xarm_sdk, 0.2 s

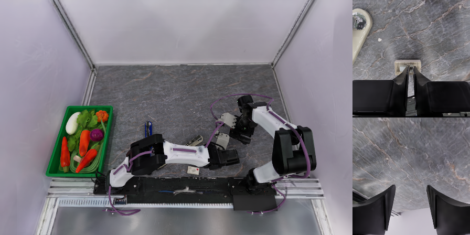R 233 -298 53, 4 4 -100, 94 -33 2, 62. L 127 -137 29, 53 -18 -83, -34 -94 -1, 6. Camera -161 14 954, 48 2 -87, 1 -100 -2
right.set_servo_cartesian([232.9, -298.0, 52.6, 178.7, -3.2, 70.5])
right.set_gripper_position(648)
left.set_servo_cartesian([127.5, -137.2, 28.7, -179.3, -33.9, -20.5])
left.set_gripper_position(67)

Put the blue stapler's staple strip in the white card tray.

right.set_servo_cartesian([232.9, -298.0, 52.6, 178.6, -3.2, 70.5])
right.set_gripper_position(653)
left.set_servo_cartesian([127.8, -141.9, 28.8, -179.4, -33.9, -20.5])
left.set_gripper_position(208)
